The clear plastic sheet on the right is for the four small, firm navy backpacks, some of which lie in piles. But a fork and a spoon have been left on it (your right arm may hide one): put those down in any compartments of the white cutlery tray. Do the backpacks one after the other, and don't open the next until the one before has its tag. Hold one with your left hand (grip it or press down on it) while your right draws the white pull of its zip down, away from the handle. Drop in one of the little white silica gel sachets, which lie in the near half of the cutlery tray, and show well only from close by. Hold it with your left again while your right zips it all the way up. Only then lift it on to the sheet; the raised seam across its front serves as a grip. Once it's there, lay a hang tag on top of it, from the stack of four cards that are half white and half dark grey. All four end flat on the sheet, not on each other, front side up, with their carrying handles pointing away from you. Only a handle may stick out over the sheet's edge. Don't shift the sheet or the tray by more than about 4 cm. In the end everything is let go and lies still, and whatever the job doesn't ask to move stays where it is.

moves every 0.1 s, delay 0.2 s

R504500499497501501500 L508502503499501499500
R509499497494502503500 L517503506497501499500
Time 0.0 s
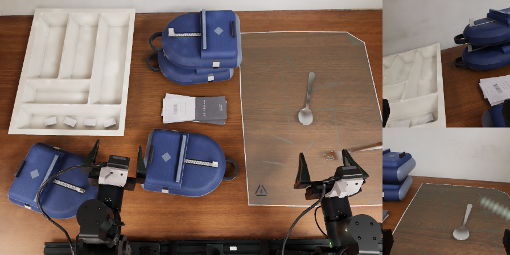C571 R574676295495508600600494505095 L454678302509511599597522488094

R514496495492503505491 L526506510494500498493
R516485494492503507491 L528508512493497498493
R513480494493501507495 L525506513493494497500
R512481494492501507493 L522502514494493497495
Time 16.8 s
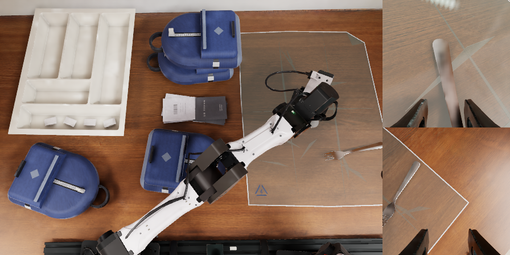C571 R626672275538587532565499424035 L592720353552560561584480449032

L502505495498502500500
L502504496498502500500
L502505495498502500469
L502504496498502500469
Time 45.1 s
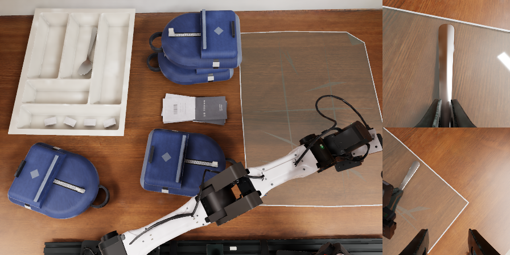C571 R626672275538587532565499424035 L616721309573566516521500402009

hold
L495492499499498500492
L491484497499497500492
L478467494498492501492
L467449490498488500492
L461446491498486499492
L462444494500486496492
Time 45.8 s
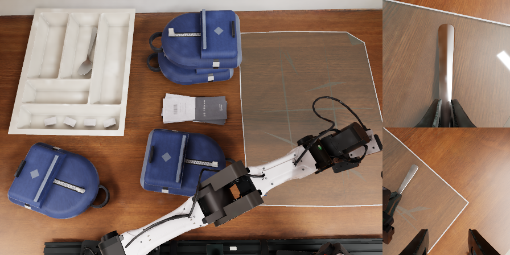C571 R626672275538587532565499424035 L612720307571568516524498403009

L463446497501487494492
L474455500501490495492
L472462500501490495492
L465466499501489495492
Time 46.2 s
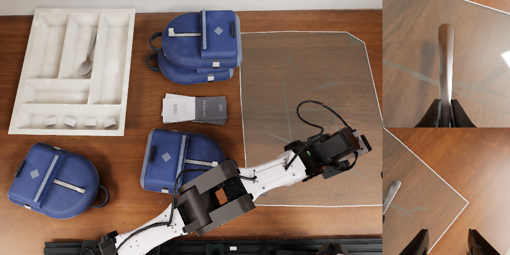C571 R626672275538587532565499424035 L599712304567570523534497406009

L456466498500488496492
L469463501501490495492
L470460502501490494492
L465463501501490494492
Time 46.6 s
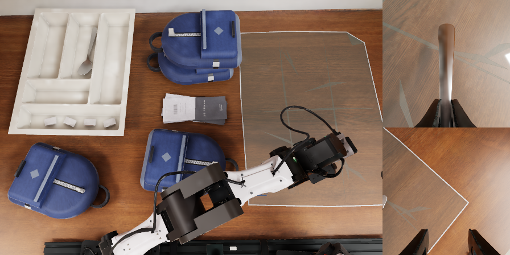C571 R626672275538587532565499424035 L588710302564572527542497409009

L455466500501488495492
L466468504502490494492
L465468507502489494492
L460470506501489495492
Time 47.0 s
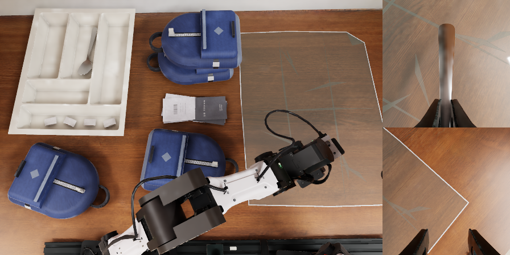C571 R626672275538587532565499424035 L578706300563571531548496412009

L452471504501487496492
L464471505501489495492
L464473507502489495492
L458477507501489495492
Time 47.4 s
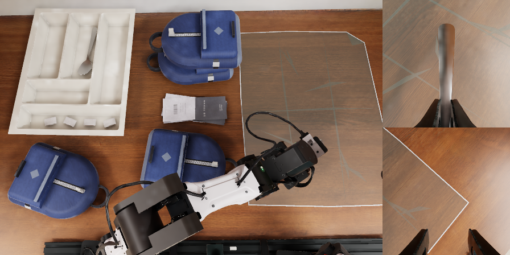C571 R626672275538587532565499424035 L567702300560571536555496416009

L450478507501487496492
L463477507501489495492
L464477508502490495492
L458482508501489496492
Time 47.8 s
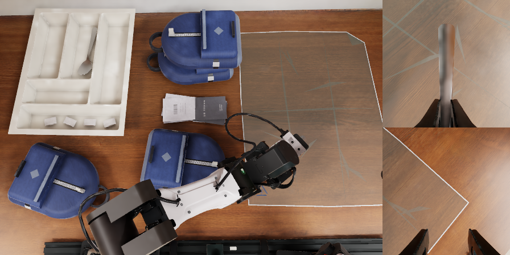C571 R626672275538587532565499424035 L555699300557571540562495421009

L449484509501488497492
L461484508501490496492
L461485509501490496492
L458488509501489497492
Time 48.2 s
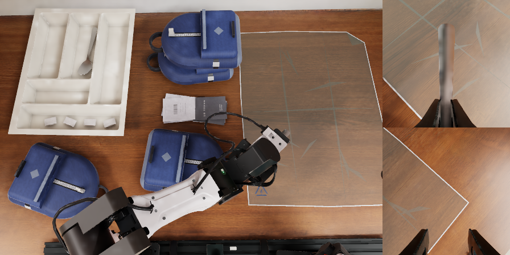C571 R626672275538587532565499424035 L544696303555571545568494427009

L450488511500488497492
L462488508501491497492
L463489510501491497492
L461492510501491497492
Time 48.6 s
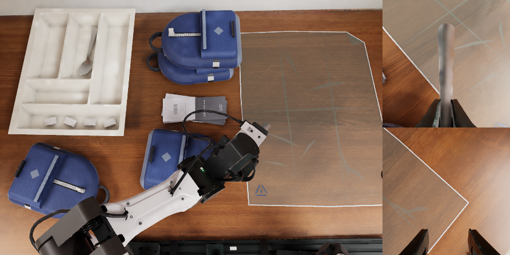C571 R626672275538587532565499424035 L532695306550571550575493434009

L453493512500490497492
L465492507500493497492
L466493507501494497492
L464495507501495497492
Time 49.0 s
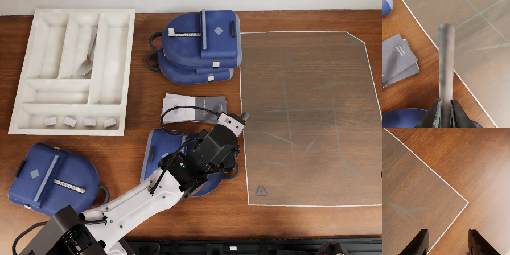C571 R626672275538587532565499424035 L520693311545570555582493443009

L456496511500493497492
L468495506501496498492
L470495505501496498492
L467496506501496498492
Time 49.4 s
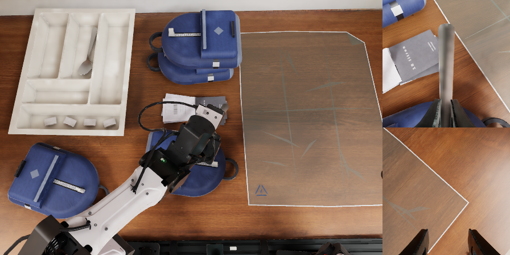C571 R626672275538587532565499424035 L509693317540570559587492451009

L458496510501493498492
L469496506501496498492
L471497506501497498492
L469497508501496497492
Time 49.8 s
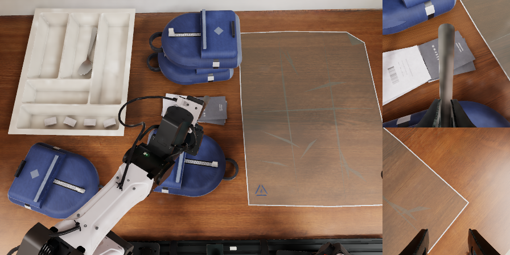C571 R626672275538587532565499424035 L498693322535571561590491458009

L462498512501494498492
L473498507501496498492
L475498509501497498492
L473498514501496498492
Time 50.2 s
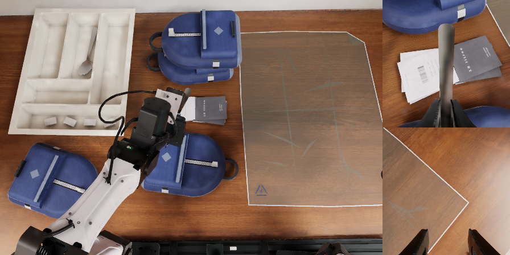C571 R626672275538587532565499424035 L486693327531571564593490466009

L467498520501494498492
L478493517503496498492
L479488522504496497492
L477487526505496497492
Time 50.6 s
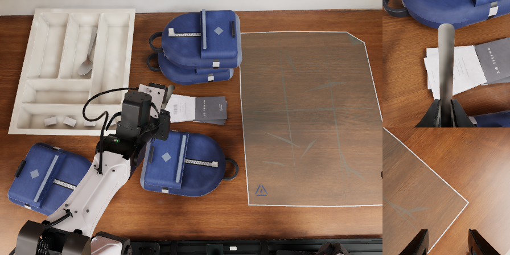C571 R626672275538587532565499424035 L476696331526573563596489473009

L470488532505494497492
L479488523505496498492
L481488524504496498492
L479488528504495498492
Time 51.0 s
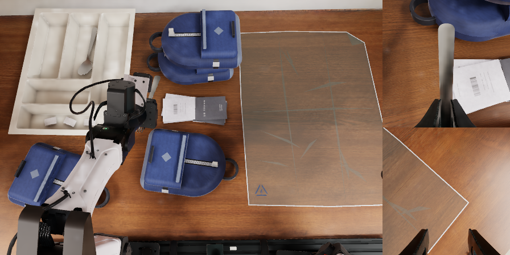C571 R626672275538587532565499424035 L467697338522573565597488481009

L472490534504493498492
L479490524504495498492
L481490526505495498492
L480488531505494498492
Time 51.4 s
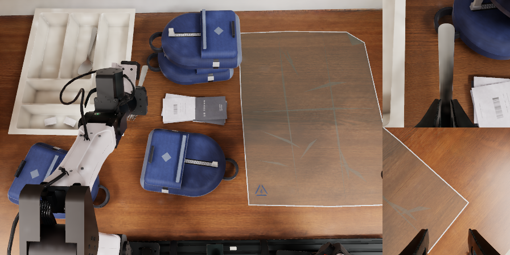C571 R626672275538587532565499424035 L459698347518573566598487488009

L475489537505492498492
L480489527504494498492
L479489526504493498492
L476489530504492498492
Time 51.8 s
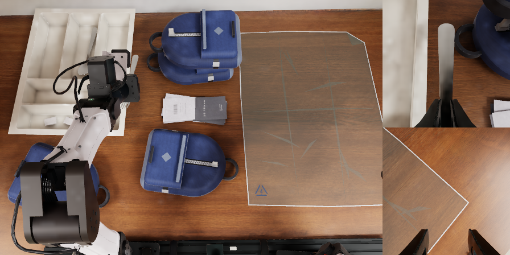C571 R626672275538587532565499424035 L453698356514573567599487494009

L471491536503490498492
L477492525503491498492
L477492524503491498492
L475491528503490498492
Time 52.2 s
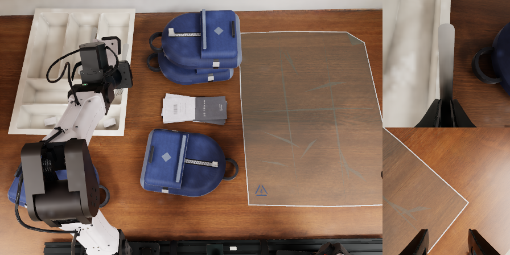C571 R626672275538587532565499424035 L447699366511572569599486500009

L469491536503489499492
L474491525503491499492
L476500521503491499492
L477508522502491499492
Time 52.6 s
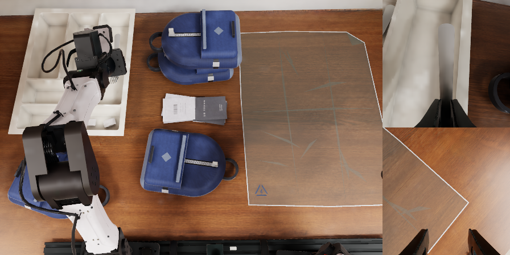C571 R626672275538587532565499424035 L440700375507572569598484507009

L481506518502492499492
L485511511503494500492
L489510507504496500492
L491506504504496500492
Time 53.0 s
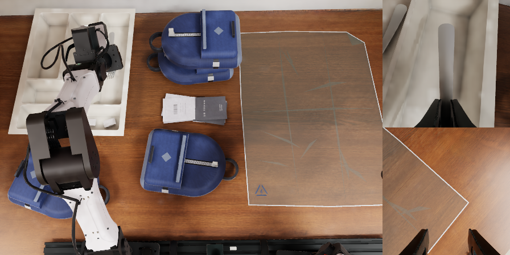C571 R626672275538587532565499424035 L436706381504573569598483512009

L492513499501497500492
L492515497501497500492
L493518494500497499492
L494520492498497499492
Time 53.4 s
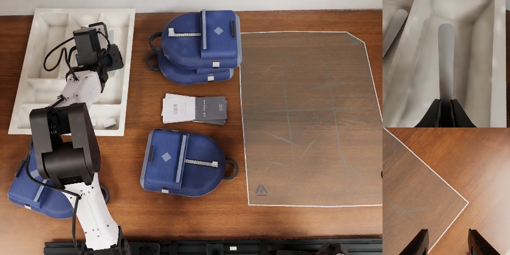C571 R626672275538587532565499424035 L435709384503570572598483513009

L494514492498497499492
L494510493
L494508494
L494510493
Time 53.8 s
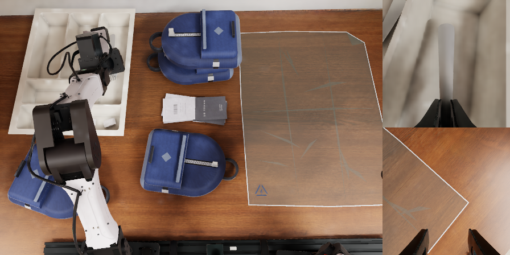C571 R626672275538587532565499424035 L435714384503570571598483513009

L494513492
L494513492499497499492
L494511493
L494507493
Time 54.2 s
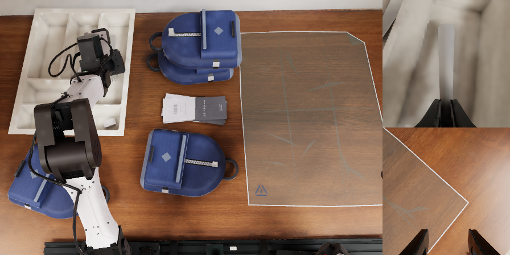C571 R626672275538587532565499424035 L435716384503570572598483513009

L494504493
L494503493
L494502493
L494503493
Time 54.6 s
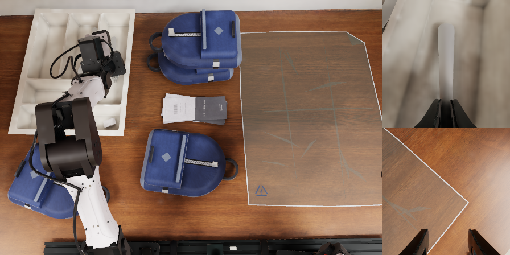C571 R626672275538587532565499424035 L435718384503570571598483513009

L495500495
L496496498
L498495500
L499495500
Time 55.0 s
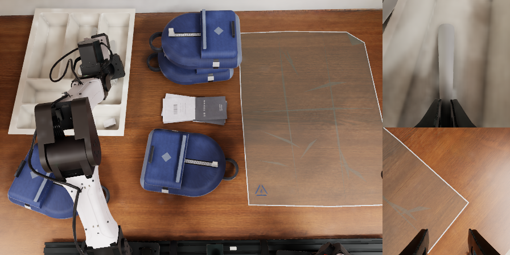C571 R626672275538587532565499424035 L434720382502571571597483515009

L499495500
L499495500
L499495500
L499495500
L499495500
L499495500
L499495501
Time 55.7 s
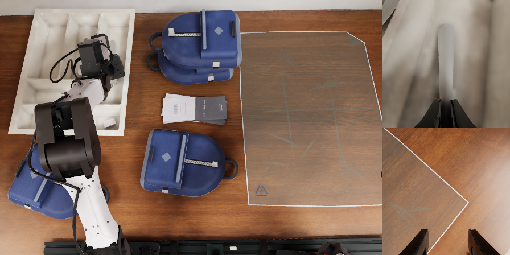C571 R626672275538587532565499424035 L434720382501571571597482515009

L500495501
L501495501
L501496501
L501497501
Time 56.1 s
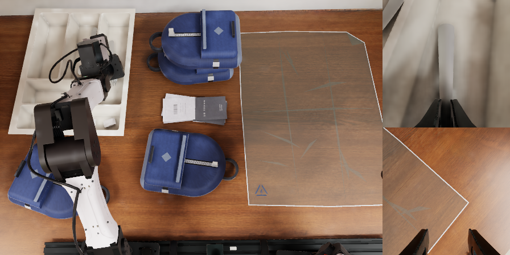C571 R626672275538587532565499424035 L433719382501571571597483516009

hold
hold
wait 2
L501500501500501500516
L501500501500501500516
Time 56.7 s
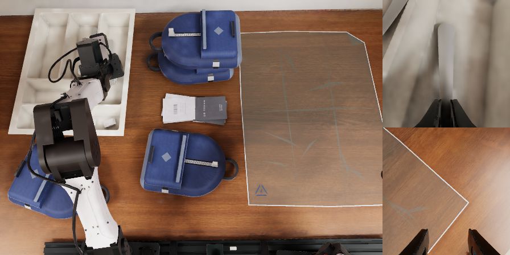C571 R626672275538587532565499424035 L433719382501570571597483516009

L501499501500501501512
hold
hold
hold
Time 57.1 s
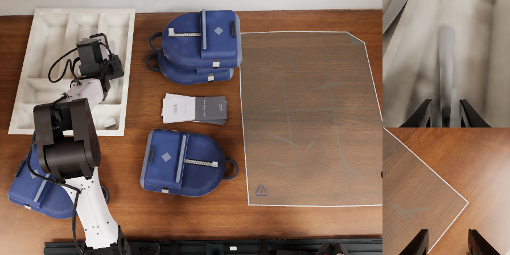C571 R626672275538587532565499424035 L433719382501571571597483516023

L501490499499501501500
L501482496498501501500
L503460491496503503500
L504442487495505504500
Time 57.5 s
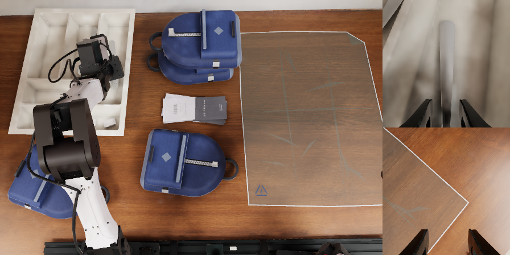C571 R626672275538587532565499424035 L433719380501573568597483516023

L514436482497506505500
L523439478498506506500
L527458473496506505506
L530475473495506504506
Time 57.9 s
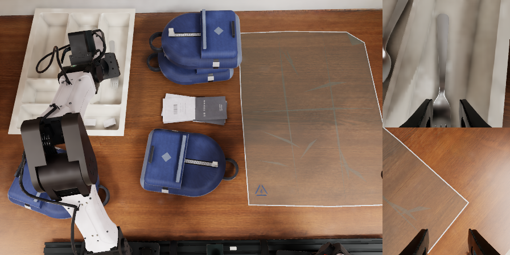C571 R626672275538587532565499424035 L435704371502580560598487514023

L527487472494505504500
L518499478494503503500
L519503476493503503500
L522505471492503503500
